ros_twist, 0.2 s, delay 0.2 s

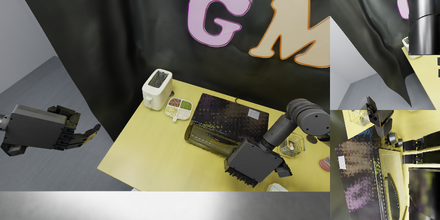R 270 -369 194, 69 -40 -61, -4 -86 51, 50, tips -107 -44 148, -125 -94 147, -106 -117 149, -51 -80 41, -34 -101 42. L 354 402 364, 90 29 -33, 29 -96 -4, 163, tips -105 6 160, -199 182 118, -177 207 118, -47 84 40, -29 104 40. Base. Camera 36 0 850, 59 0 -81, 0 -100 0

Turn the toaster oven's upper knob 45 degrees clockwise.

right_twist: {linear: {x: -0.021, y: -0.017, z: -0.048}, angular: {x: -0.28, y: -0.16, z: -0.05}}
right_gripper: {position: 0.047}
right_thumb: {thumb_x: 0.000, thumb_y: 0.000, thumb_z: 0.000}
right_index: {index_x: 0.000, index_y: 0.000, index_z: 0.000}
right_middle: {middle_x: 0.000, middle_y: 0.000, middle_z: 0.000}
right_ring: {ring_x: 0.000, ring_y: 0.000, ring_z: 0.000}
right_little: {little_x: 0.000, little_y: 0.000, little_z: 0.000}
left_twist: {linear: {x: 0.000, y: 0.000, z: 0.000}, angular: {x: 0.00, y: 0.00, z: 0.00}}
left_gripper: {position: 0.162}
left_thumb: {thumb_x: 0.000, thumb_y: 0.000, thumb_z: 0.000}
left_index: {index_x: 0.000, index_y: 0.000, index_z: 0.000}
left_middle: {middle_x: 0.000, middle_y: 0.000, middle_z: 0.000}
left_ring: {ring_x: 0.000, ring_y: 0.000, ring_z: 0.000}
left_little: {little_x: 0.000, little_y: 0.000, little_z: 0.000}
cmd_vel: {linear: {x: 0.000, y: 0.000}, angular: {z: 0.00}}
